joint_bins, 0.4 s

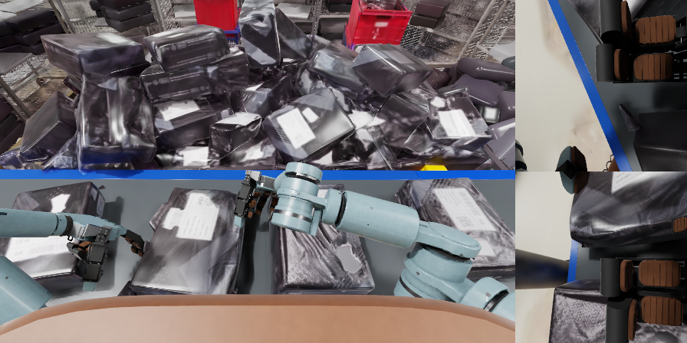R joints 153 -113 13 54 29 -77 -92, 391 20 152, -78 39 -49, -41 27 87, 134, tips -79 -43 124, -111 -182 109, -99 -215 89, -14 -82 62, 5 -92 53. L joints -95 -94 -140 131 -31 -124 -127, 264 362 141, -82 17 -55, 56 4 -83, 146, tips -81 47 121, -118 210 87, -92 222 82, -12 83 62, 8 92 53. Torso joints 354. Base. Head 0 49. Camera 60 2 723, 66 0 -75, 0 -100 0

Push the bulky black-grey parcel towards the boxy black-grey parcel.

126 127 137 133 118 119 131 254 128 128 128 118 113 116 128 128 128 128 128 128 128 128 128 130 146 132 129 92 119 135 253 128 128 128 129 126 130 128 128 128 128 128 128 128 128 128 128 128 128 128 128 128
